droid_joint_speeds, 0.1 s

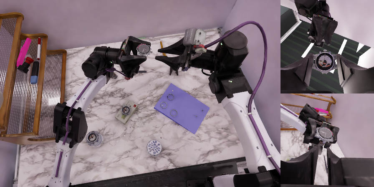R joints 7 92 90 2 -65 -19, 412 -99 398, 30 95 0, 91 -29 31, 18. L joints -23 147 129 84 77 111, 432 -53 380, -30 -93 19, 95 -32 -5, 50. Camera 74 -24 891, 39 -1 -92, -6 -100 -1

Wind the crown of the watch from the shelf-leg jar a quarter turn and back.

[0.07, 0.04, 0.01, 0.04, 0.08, 0.02, 0.79, 0.00, 0.00, 0.00, 0.00, 0.00, 0.00, 0.91]
